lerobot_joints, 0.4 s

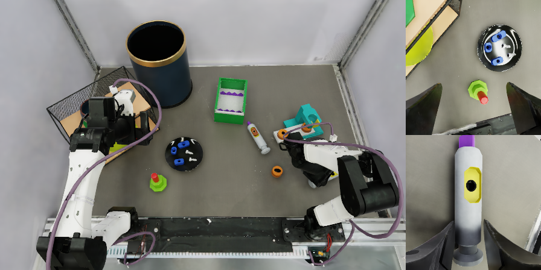R joints 12 86 35 -49 48 73, 179 -370 25, 5 -74 -67, -84 -39 37, 37. L joints -2 60 64 -53 13 0, 259 266 224, 64 -23 -74, -17 -97 16, 87. Camera -157 31 965, 48 3 -87, 1 -100 -3
{"right_j1.pos": 12.4, "right_j2.pos": 85.8, "right_j3.pos": 35.2, "right_j4.pos": -48.6, "right_j5.pos": 47.9, "right_j6.pos": 73.1, "right_grip.pos": 42, "left_j1.pos": -1.9, "left_j2.pos": 59.6, "left_j3.pos": 63.5, "left_j4.pos": -52.7, "left_j5.pos": 12.5, "left_j6.pos": 0.0, "left_grip.pos": 100}

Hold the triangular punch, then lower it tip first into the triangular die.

{"right_j1.pos": 11.9, "right_j2.pos": 84.7, "right_j3.pos": 34.6, "right_j4.pos": -47.1, "right_j5.pos": 47.6, "right_j6.pos": 72.3, "right_grip.pos": 43, "left_j1.pos": -1.9, "left_j2.pos": 59.6, "left_j3.pos": 63.5, "left_j4.pos": -52.7, "left_j5.pos": 12.5, "left_j6.pos": 0.0, "left_grip.pos": 100}
